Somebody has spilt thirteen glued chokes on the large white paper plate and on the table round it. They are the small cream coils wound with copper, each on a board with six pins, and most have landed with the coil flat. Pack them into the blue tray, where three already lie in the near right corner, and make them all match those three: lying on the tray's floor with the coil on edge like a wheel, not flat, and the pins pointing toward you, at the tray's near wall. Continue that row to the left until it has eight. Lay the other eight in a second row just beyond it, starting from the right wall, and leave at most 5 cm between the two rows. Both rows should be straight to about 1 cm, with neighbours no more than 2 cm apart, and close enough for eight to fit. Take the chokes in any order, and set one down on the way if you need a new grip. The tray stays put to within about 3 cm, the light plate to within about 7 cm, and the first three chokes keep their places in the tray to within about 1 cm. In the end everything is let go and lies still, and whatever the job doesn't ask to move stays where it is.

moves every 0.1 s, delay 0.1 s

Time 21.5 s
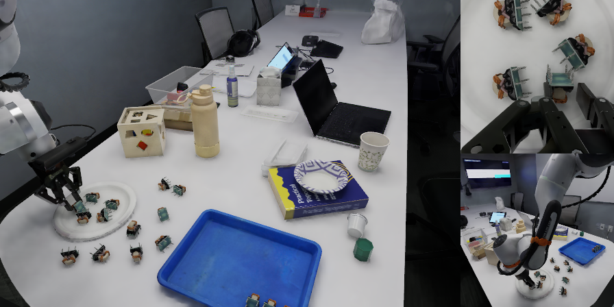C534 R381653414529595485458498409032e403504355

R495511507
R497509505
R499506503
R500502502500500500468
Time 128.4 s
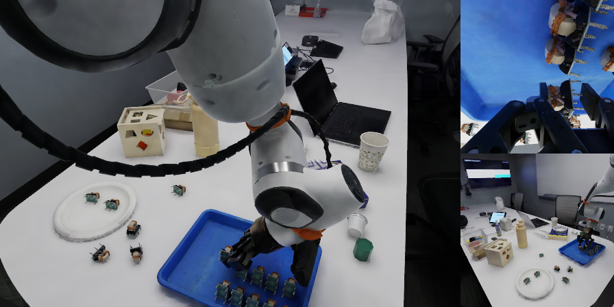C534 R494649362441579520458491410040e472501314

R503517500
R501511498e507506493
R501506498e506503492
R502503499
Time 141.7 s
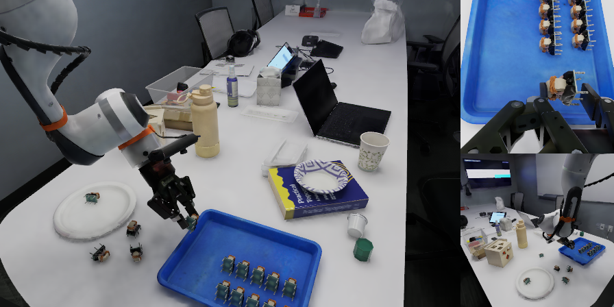C534 R474636376554572457457480412040e415489344

R535514474503495483490
R523507485501497489490e494512510
R515502494500498493490e498508506
R511500502500498496490
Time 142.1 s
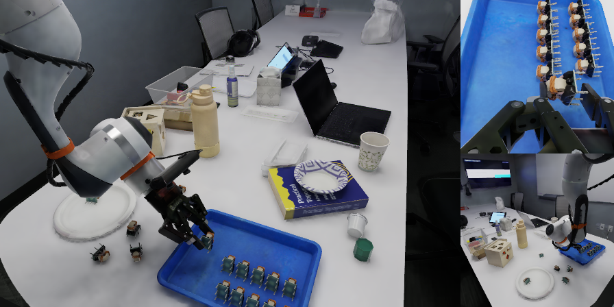C534 R482641367566564461458489410040e412493348

R510499505500498497490
R510499504499498497490
R510499504499498497490
R511505506499498497490
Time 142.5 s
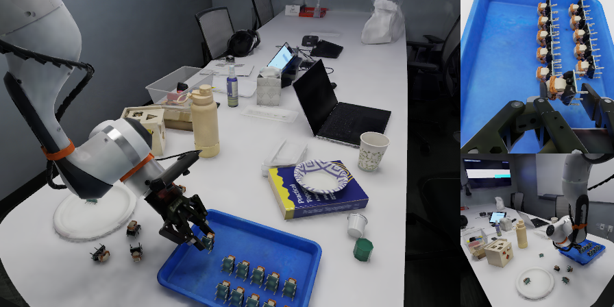C534 R483641367567564462458490410040e412493348

R512512507499499497490
R511522506
R510531505
R509535503
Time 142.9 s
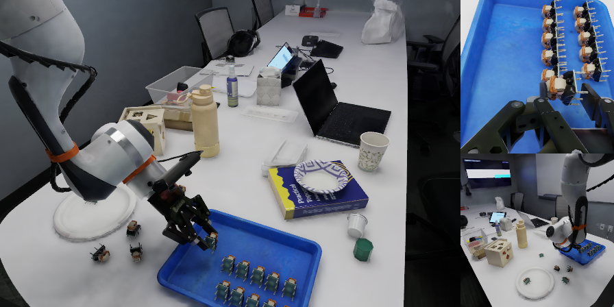C534 R485643368568562462459490409040e412497350

R508537502
R506533501
R505527500
R502518498
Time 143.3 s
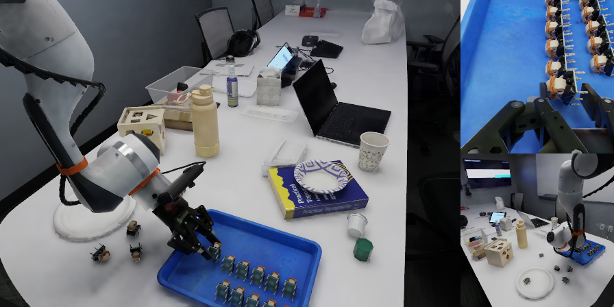C534 R486651367569561462459490409040e411503354

R500511496
R500507498
R500505499
R500504499
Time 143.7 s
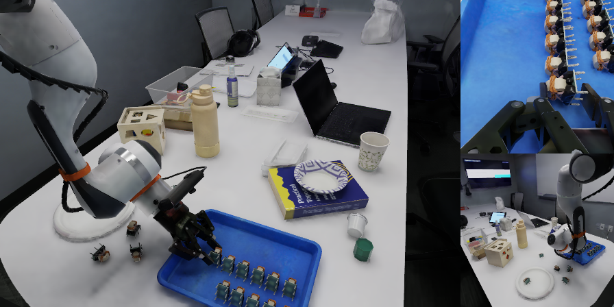C534 R486653366569561462459490409040e411505355

R499504499
R499504499
R500504499
R500504499
R499503499
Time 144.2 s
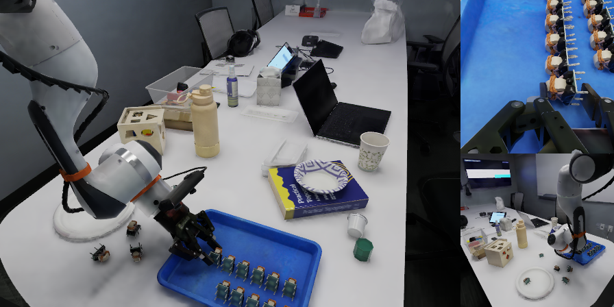C534 R486654366569562462459490409040e412505356

R499502500
hold
hold
hold
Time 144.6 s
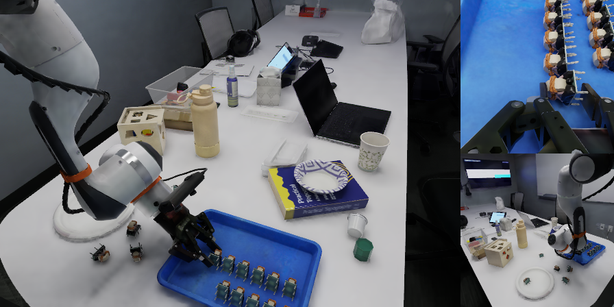C534 R486655366569562462459490409040e412506356

hold
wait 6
R501500500500500500514
R501500500500500500513
R501500500500500500513
